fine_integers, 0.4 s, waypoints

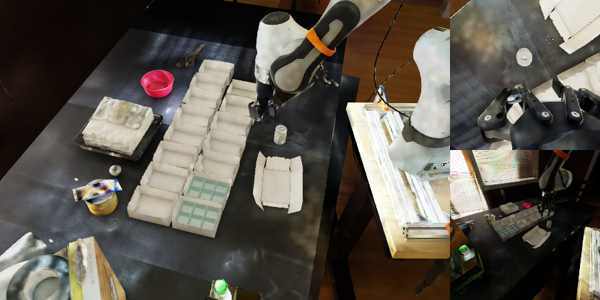R 440 -120 95, -2 0 -100, 75 66 -2, 56. Camera 580 717 916, -1 -65 -76, -100 1 0
44019,-11977,9466,-12896,-28385,116,5610

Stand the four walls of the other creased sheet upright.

43330,-557,9798,-2437,-31288,-3,6182
